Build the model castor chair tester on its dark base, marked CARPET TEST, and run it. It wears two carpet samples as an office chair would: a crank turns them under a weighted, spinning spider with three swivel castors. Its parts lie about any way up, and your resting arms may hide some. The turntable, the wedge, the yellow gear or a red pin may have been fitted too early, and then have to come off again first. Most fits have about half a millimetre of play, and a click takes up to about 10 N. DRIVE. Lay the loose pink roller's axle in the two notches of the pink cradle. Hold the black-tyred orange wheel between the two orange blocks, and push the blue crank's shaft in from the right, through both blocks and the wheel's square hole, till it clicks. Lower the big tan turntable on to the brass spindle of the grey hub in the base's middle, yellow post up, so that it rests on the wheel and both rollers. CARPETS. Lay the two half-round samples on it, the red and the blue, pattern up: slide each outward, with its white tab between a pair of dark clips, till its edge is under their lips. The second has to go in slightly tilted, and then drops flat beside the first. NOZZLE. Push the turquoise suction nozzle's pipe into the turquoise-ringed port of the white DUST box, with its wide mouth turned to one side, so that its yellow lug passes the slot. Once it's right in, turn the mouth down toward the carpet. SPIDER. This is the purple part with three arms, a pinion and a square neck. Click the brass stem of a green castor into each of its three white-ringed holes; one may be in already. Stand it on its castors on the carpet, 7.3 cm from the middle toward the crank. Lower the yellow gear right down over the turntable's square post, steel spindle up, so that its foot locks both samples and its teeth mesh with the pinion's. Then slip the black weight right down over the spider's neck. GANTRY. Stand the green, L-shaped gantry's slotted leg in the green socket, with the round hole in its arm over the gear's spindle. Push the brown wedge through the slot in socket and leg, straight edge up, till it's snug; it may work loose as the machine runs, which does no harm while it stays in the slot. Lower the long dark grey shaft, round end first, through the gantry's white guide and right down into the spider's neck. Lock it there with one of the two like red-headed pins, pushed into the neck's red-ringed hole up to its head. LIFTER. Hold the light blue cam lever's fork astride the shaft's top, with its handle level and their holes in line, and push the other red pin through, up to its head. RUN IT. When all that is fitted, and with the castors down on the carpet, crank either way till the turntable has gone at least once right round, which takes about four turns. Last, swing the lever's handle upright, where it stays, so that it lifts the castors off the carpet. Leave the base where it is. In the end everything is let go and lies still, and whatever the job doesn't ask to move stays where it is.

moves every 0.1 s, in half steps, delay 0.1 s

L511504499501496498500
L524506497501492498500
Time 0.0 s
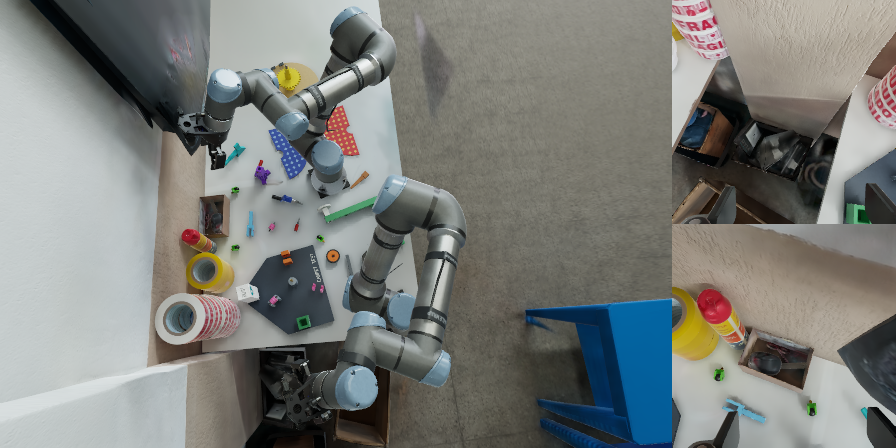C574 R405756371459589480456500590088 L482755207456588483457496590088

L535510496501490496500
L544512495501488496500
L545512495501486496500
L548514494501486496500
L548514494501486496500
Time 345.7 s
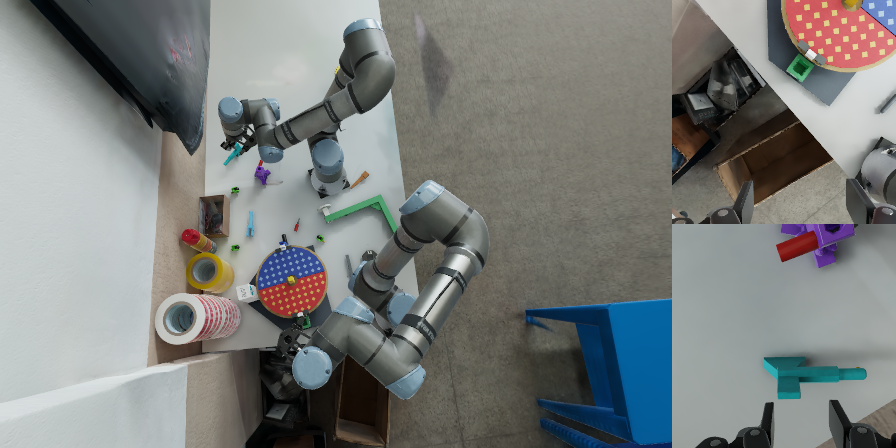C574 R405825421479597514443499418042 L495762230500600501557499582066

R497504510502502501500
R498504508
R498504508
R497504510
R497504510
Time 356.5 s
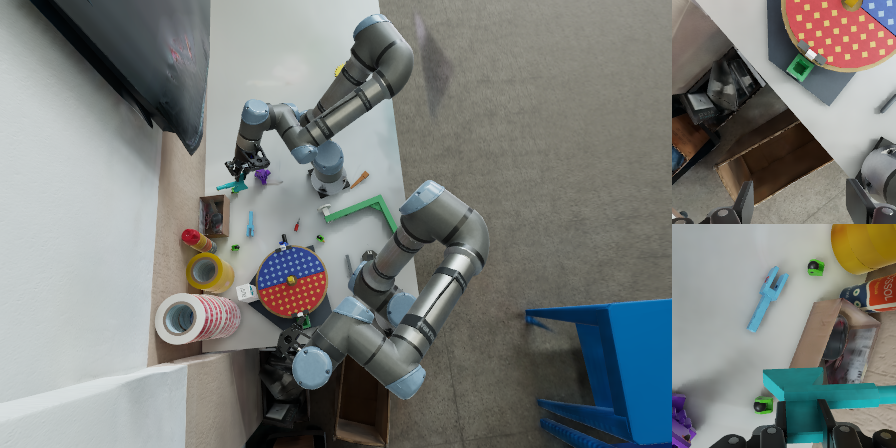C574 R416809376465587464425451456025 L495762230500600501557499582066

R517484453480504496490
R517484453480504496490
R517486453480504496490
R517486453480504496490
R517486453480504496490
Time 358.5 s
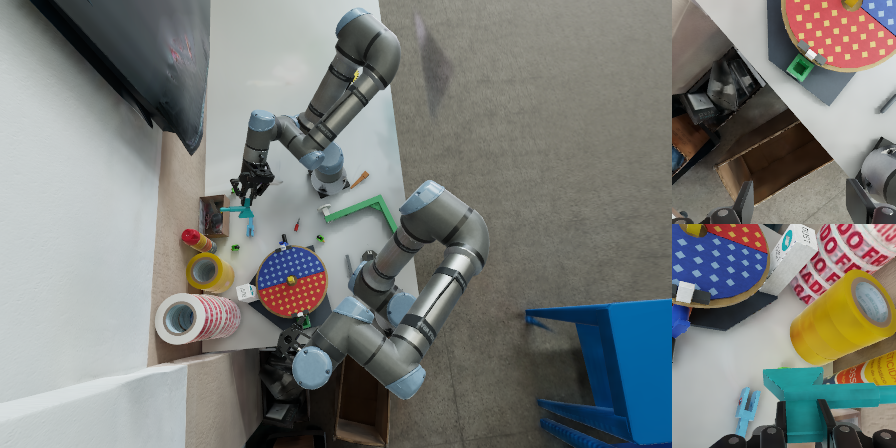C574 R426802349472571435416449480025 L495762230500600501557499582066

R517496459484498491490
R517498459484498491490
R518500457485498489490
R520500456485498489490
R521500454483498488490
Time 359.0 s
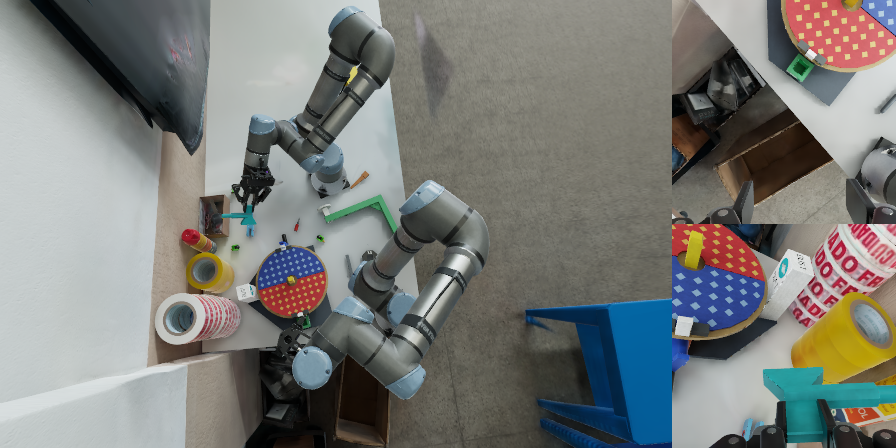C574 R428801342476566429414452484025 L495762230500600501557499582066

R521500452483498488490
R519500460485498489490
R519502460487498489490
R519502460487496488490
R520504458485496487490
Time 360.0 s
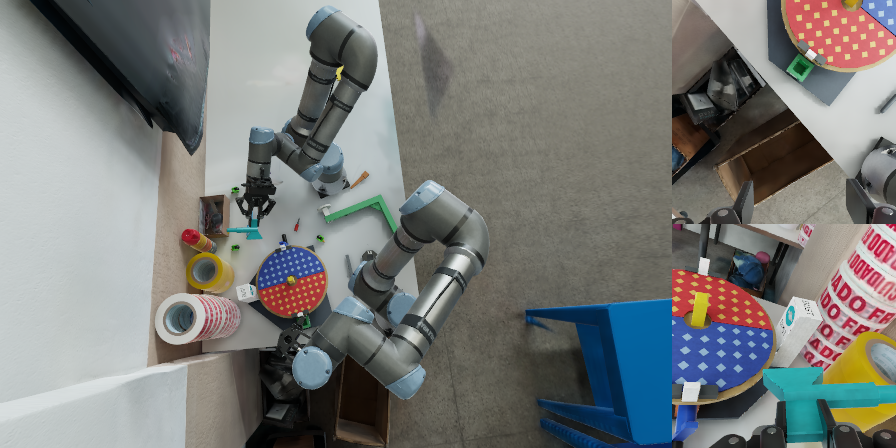C574 R434802329486556419409460489025 L495762230500600501557499582066

R523508455486494485490
R525510455486494485490
R525510455488494486490
R520508462489496488490
R520508462489494488490
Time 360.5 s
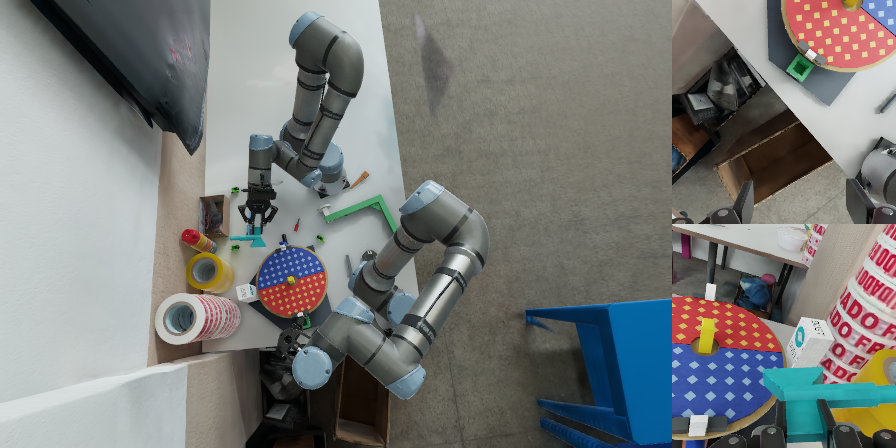C574 R437803323492551414407466489025 L495762230500600501557499582066

R520510462489494488490
R523510461490494486490
R523512459490494486490
R523512459490494486490
R522512465492494487490
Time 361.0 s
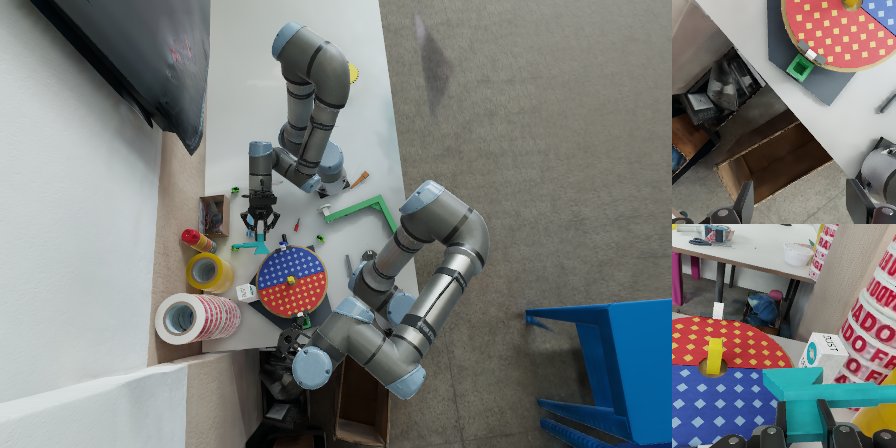C574 R440804318496547412405471488025 L495762230500600501557499582066

R522512465492494487490
R522512463492494487490
R523512461492492487490
R523514459492492487490
R524514457492492487490
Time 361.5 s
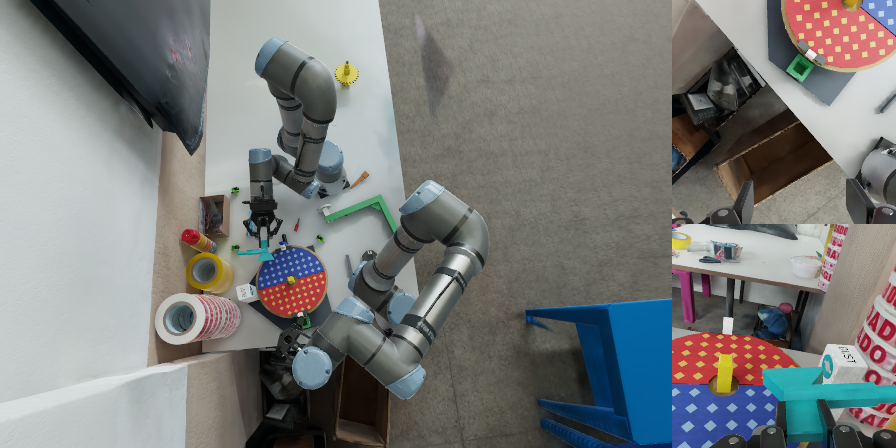C574 R444807312503543410404477486025 L495762230500600501557499582066

R524516457490492486490
R519512466493494489490
R519514466493494489490
R519514466493494489490
R522516463493492487490
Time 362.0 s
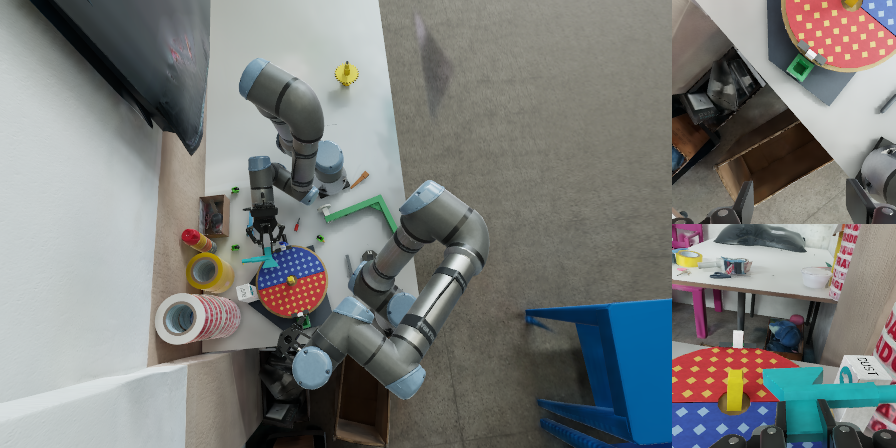C574 R447809306509538408403483484025 L495762230500600501557499582066

R523518461493492487490
R525518462494492486490
R525520460494492486490
R525520460494492486490
R522518463493492487490
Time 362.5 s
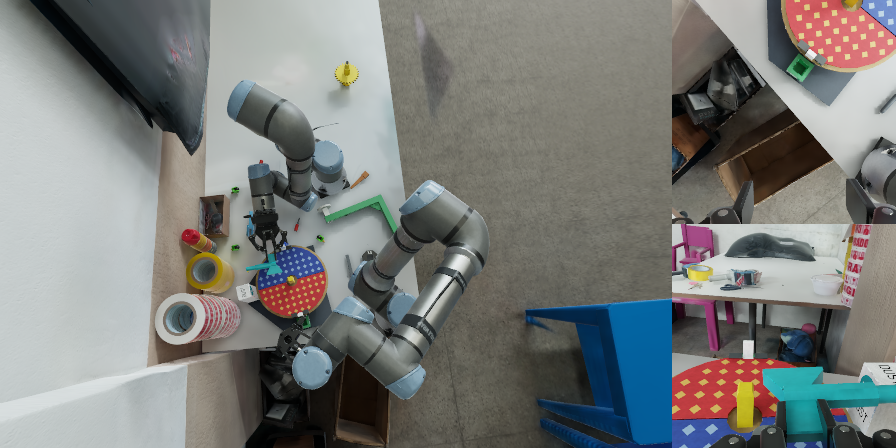C574 R450811300515534407403489481025 L495762230500600501557499582066

R522520465495492488490
R520522464495492488490
R520522464495492488490
R517524466495492488490
R517522467495492490490
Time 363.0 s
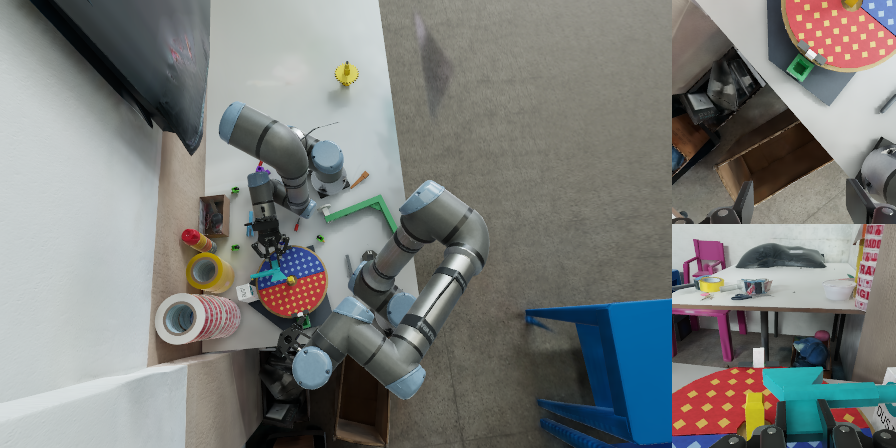C574 R453815295520531407403495477025 L495762230500600501557499582066

R516522469497492491490
R515520471496494492490
R514518475498494493490
R512516476498494493490
R510512480498496493490
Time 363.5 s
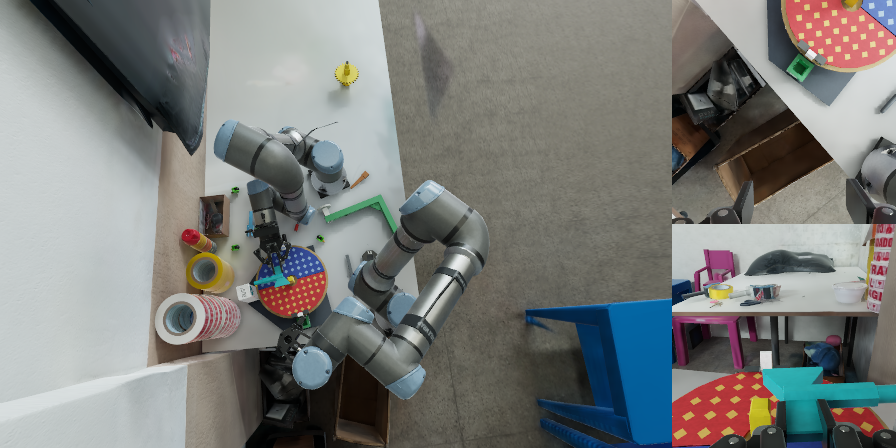C574 R455818291525528407404499474025 L495762230500600501557499582066

R505512485497496495490
R500512487
R495512490
R492514491
R492512493
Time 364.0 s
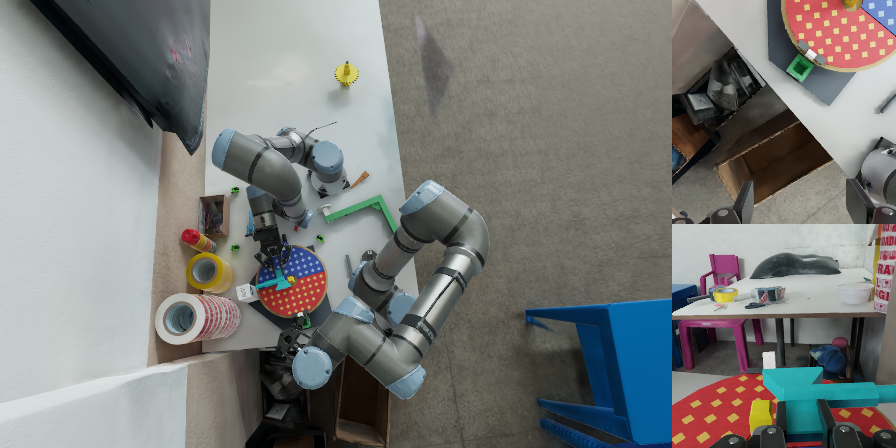C574 R456820289527526408404501472025 L495762230500600501557499582066

R491512495
R491510495
R493510496
R493508496
R493508496
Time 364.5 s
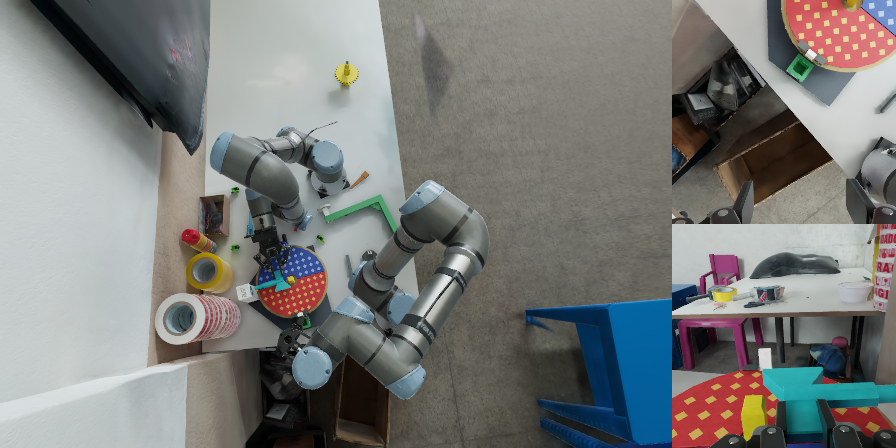C574 R455821288528526408404501472025 L495762230500600501557499582066

R495506496
R495506496
R495506496
R495506496
R495506496
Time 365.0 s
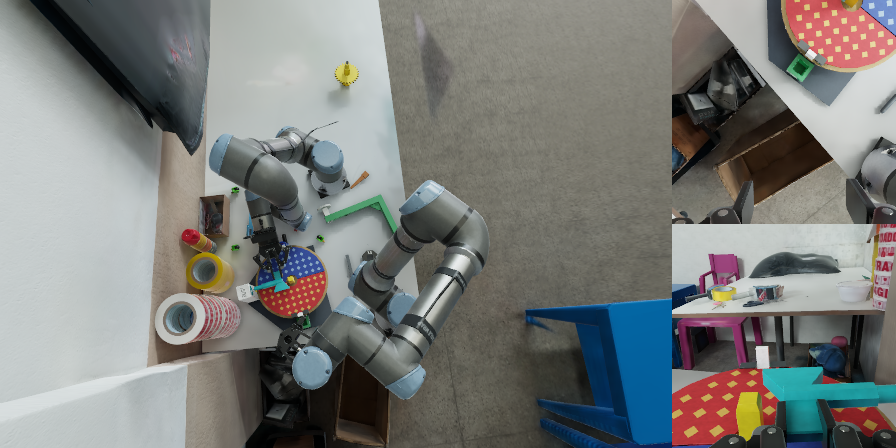C574 R454822287528526408404501472025 L495762230500600501557499582066

R495508496
R494508498
R492508498
R494506498501500498490
R494504498
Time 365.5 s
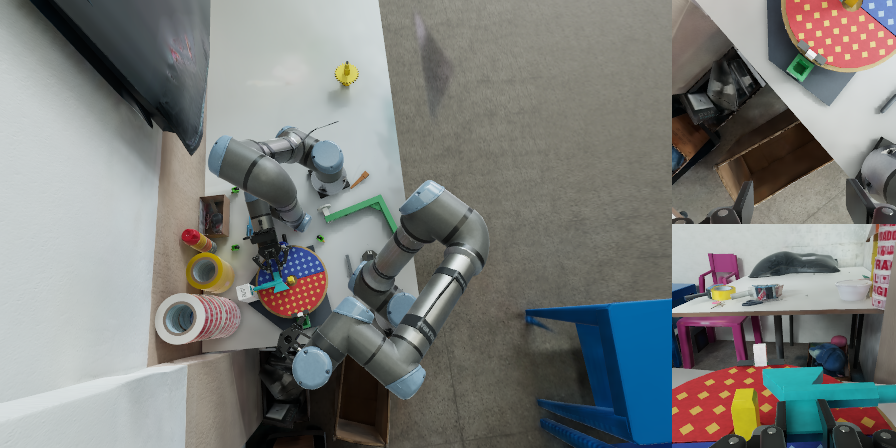C574 R454823287528526408404501472025 L495762230500600501557499582066

R497502497
hold
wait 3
R494502498
R489502496502500501490
R489502496
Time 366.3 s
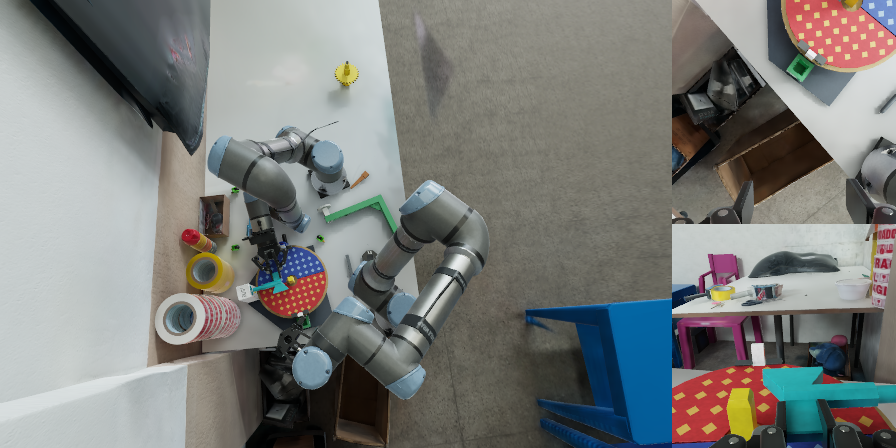C574 R453824286528526408404502472025 L495762230500600501557499582066

R489502496
R489498496
R490498499
R490498499
R490498499
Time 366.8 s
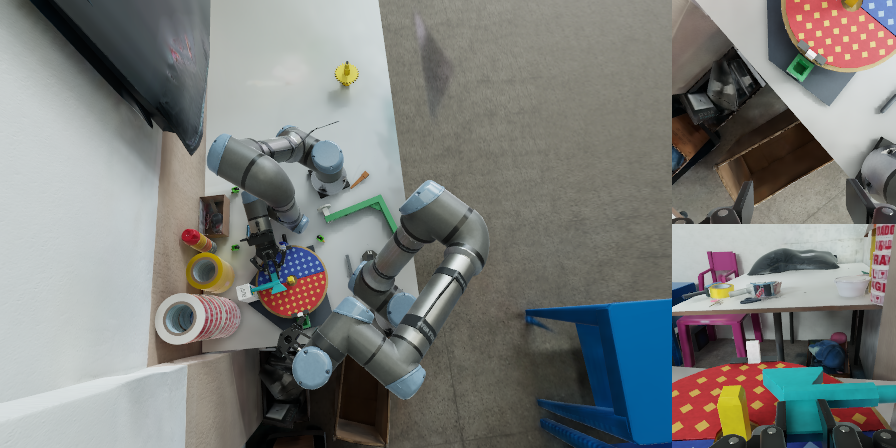C574 R452824286528527408404502471025 L495762230500600501557499582066

R485498495
R500500500500500500490
hold
R502500501
R503500503
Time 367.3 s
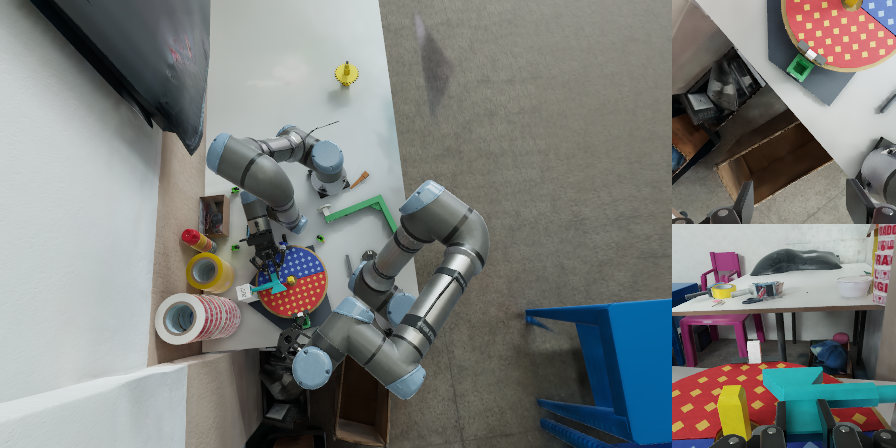C574 R451824286529527408404503471025 L495762230500600501557499582066

R503500503
R503500503
hold
hold
hold
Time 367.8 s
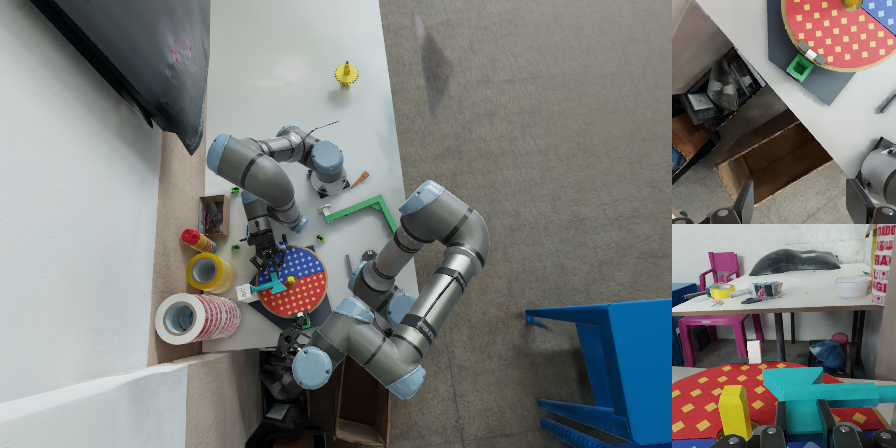C574 R452824286528527408404502471025 L495762230500600501557499582066

hold
hold
hold
R502500501
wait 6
R501500498494500500490
R499500497485502500490
R497500497485502500490
R495498496488502498490
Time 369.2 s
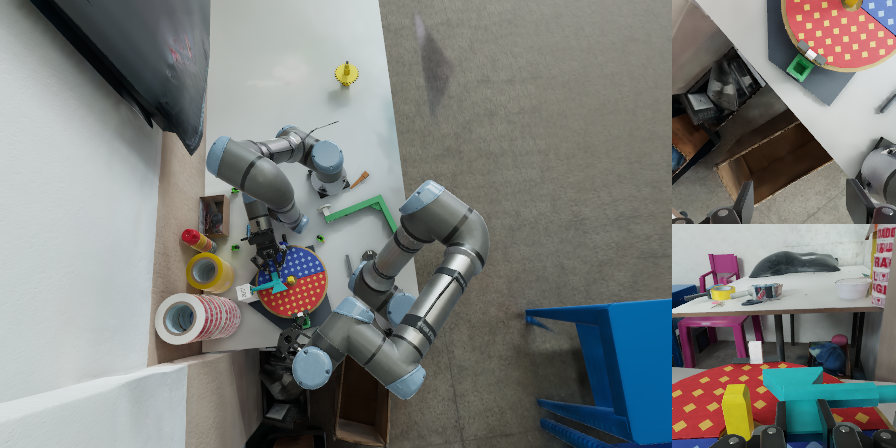C574 R452824286528525407404502471025 L495762230500600501557499582066

R493498496492500500490
R490498497
R490498497
R490500497
R487500496
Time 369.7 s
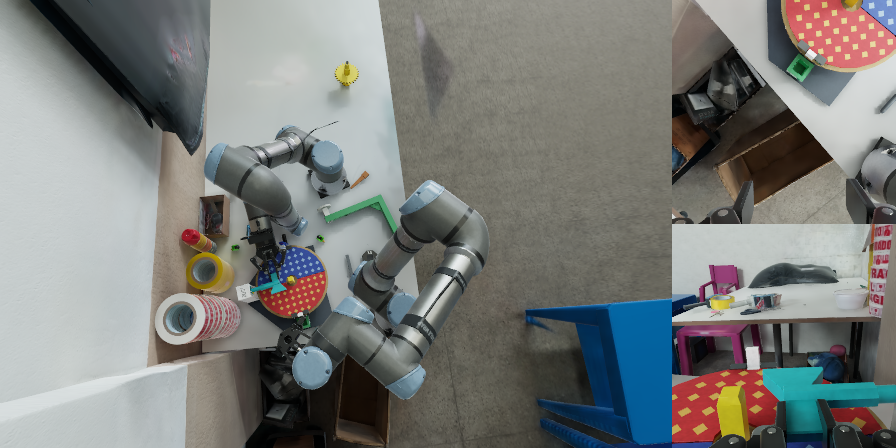C574 R451824286528521406404501472025 L495762230500600501557499582066

R483500495
R483500495
R481500494
R483500495
R483500495
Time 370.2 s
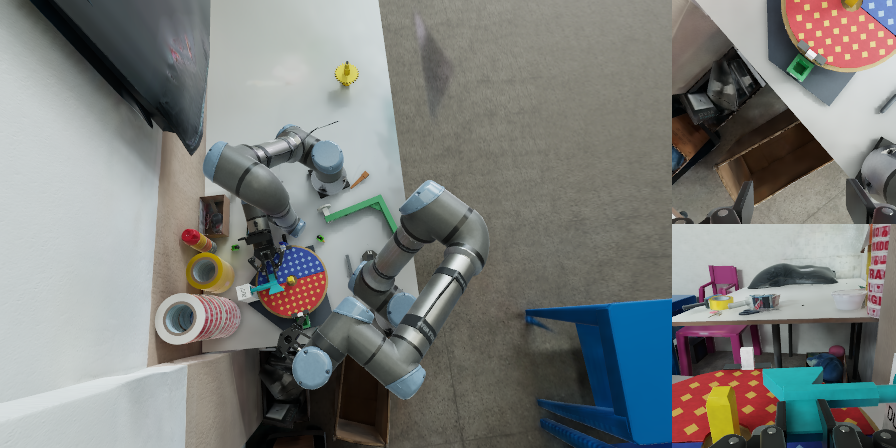C574 R449824285528521406404501471025 L495762230500600501557499582066

R483498495
R485498495
R485498495
R487498496
R488498498
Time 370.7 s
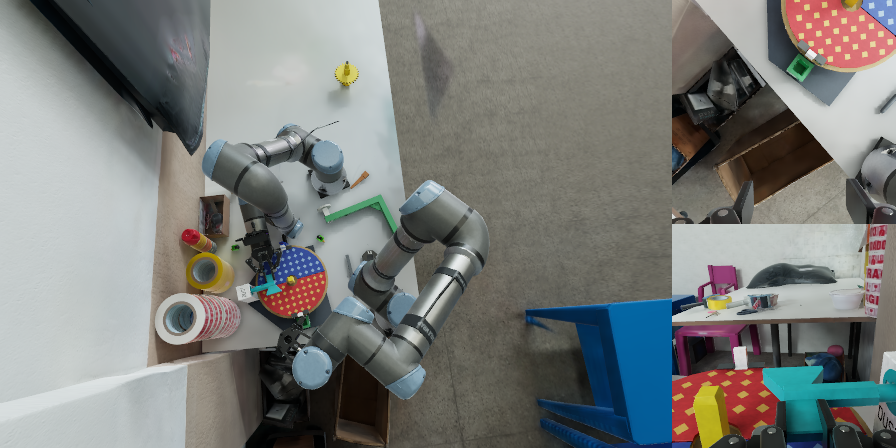C574 R447825285528521406404501471025 L495762230500600501557499582066

R488498498
R490498499
R490498497
R490498497
R490498497
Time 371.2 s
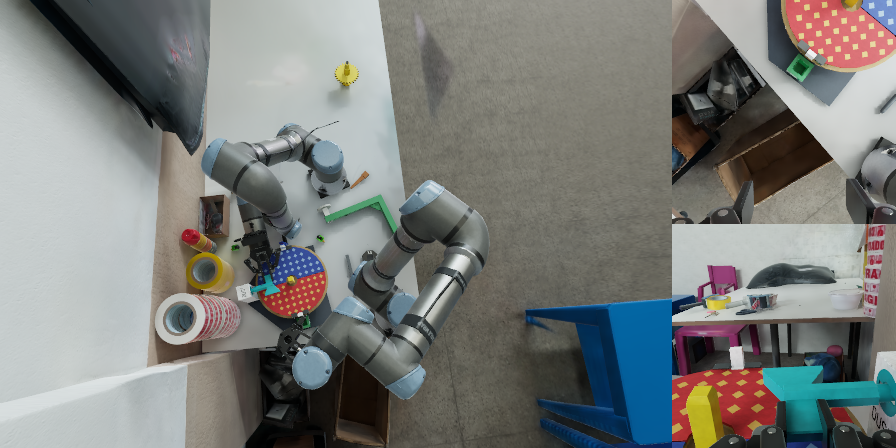C574 R446825284528521406404501471025 L495762230500600501557499582066

R490498497
R490498497
R490498497
R490498497
R490498497
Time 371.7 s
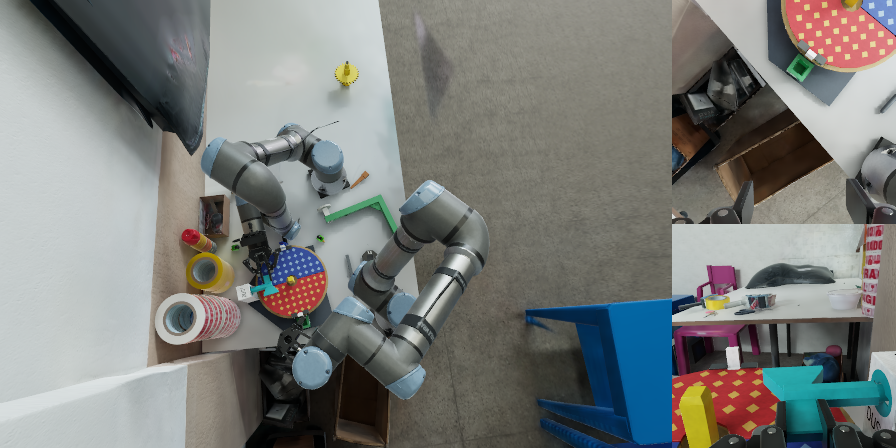C574 R445825284528521406404501471025 L495762230500600501557499582066

R492498500
R494498500
R494498500
R496498499
R496498499
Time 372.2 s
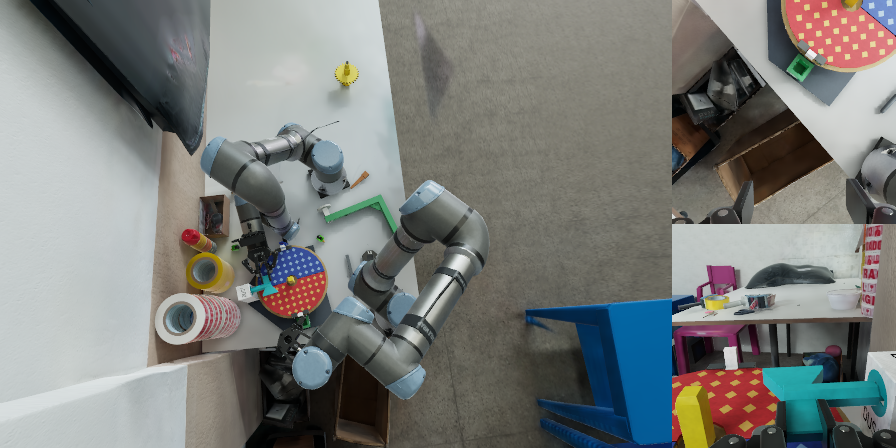C574 R444825284528521406404501471025 L495762230500600501557499582066

R496498499
R496498499
R498498499
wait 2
R498496499513502504490
R498494499527502508490
R498494499540502513490
R499492502548500515490
R499494502552500516490
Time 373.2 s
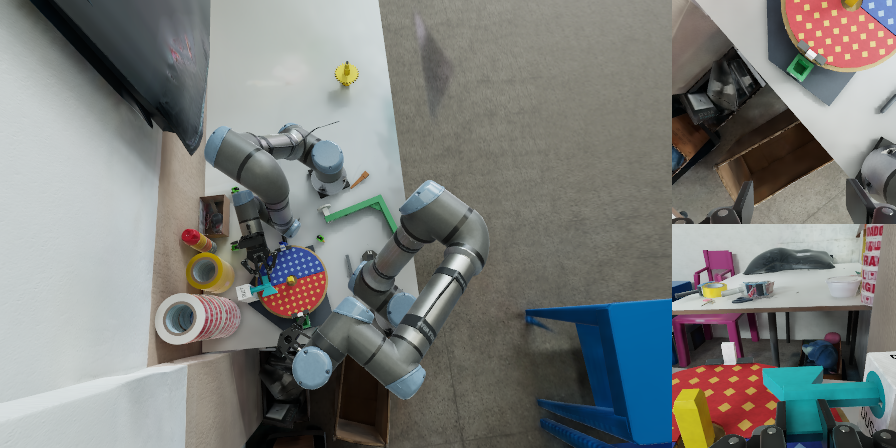C574 R444824283527530409404501472025 L495762230500600501557499582066

R501494503551500518490
R501494503553500519490
R501494503555500519490
R501494503557500520490
R502494501559500519490
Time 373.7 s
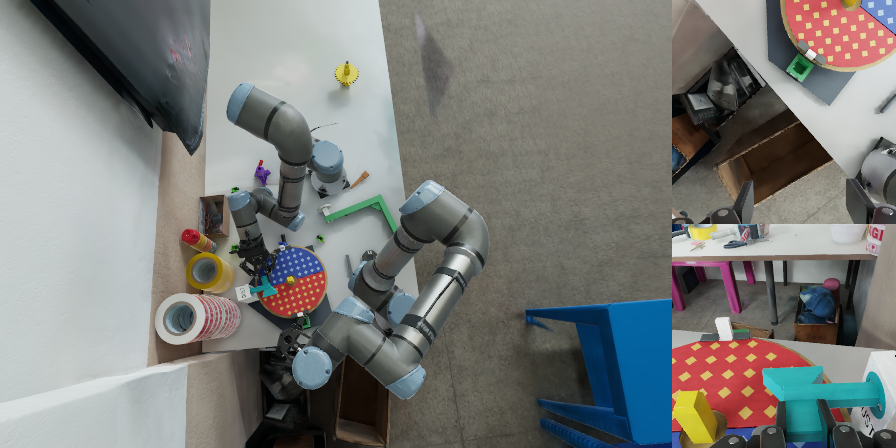C574 R444823283524556421404501472025 L495762230500600501557499582066

R502494501561500519490
R502492501563500520490
R502492501565500520490
R501492498564500522490
R501492498564500522490
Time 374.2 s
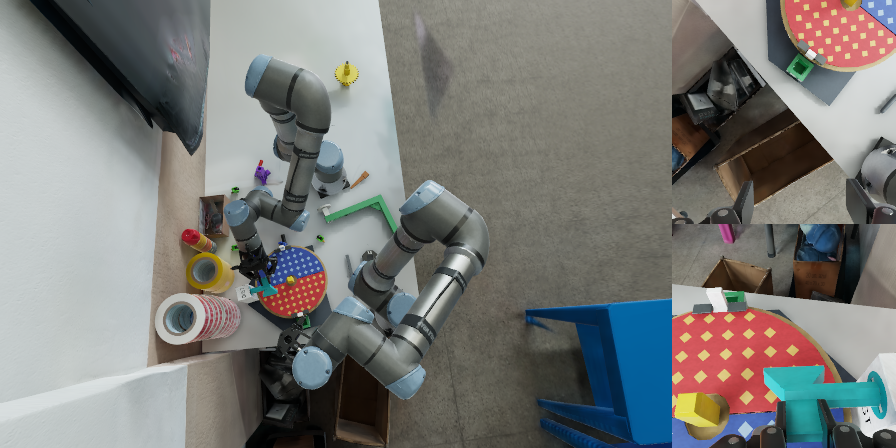C574 R444822283517580443404501472025 L495762230500600501557499582066

R501492498564500522490
R501492496562500522490
R501492496559500519490
R501494496550500516490
R501496496546498514490
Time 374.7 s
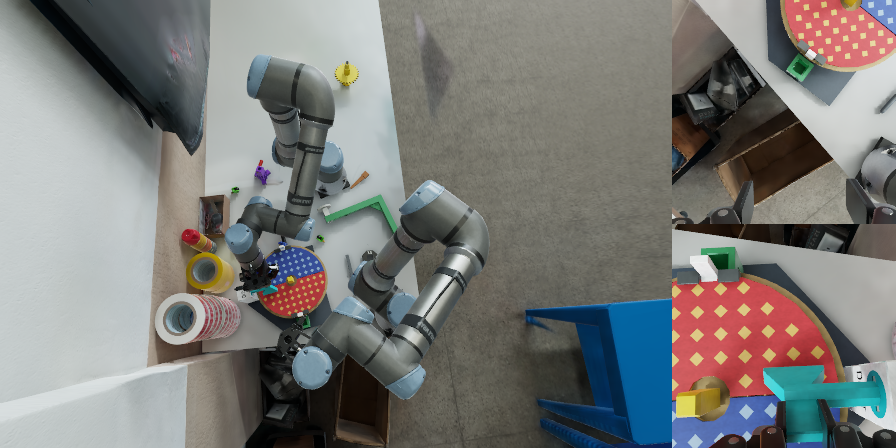C574 R444821282508595469404500472025 L495762230500600501557499582066

R503496497540498513490
R504498495540498513490
R504498495532500510490
R504500495532500510490
R504500495532500510490
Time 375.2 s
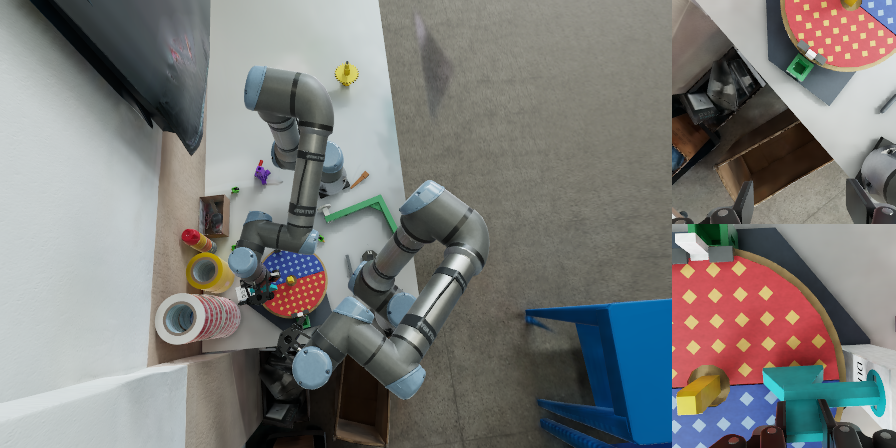C574 R444820282501600493404499472025 L495762230500600501557499582066

R502500494534500511490
R502500494532500510490
R502500494532500510490
R504500495532500510490
R504500495534500511490
